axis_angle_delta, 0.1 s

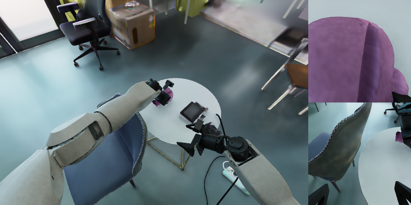R 438 -73 843, 47 75 -47, 85 -53 0, 89. L 735 -6 704, 32 -35 -88, -72 -70 2, 50. Base. Camera 160 58 1455, 59 0 -80, 0 -100 0

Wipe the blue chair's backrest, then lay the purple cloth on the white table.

right position: 0.0 0.0 0.0; gripper: 9.0
left position: 0.1 0.1 -1.1; rotation: 0.87 0.25 0.43 1.0; gripper: 4.5
base: 0.0 0.0 0.0
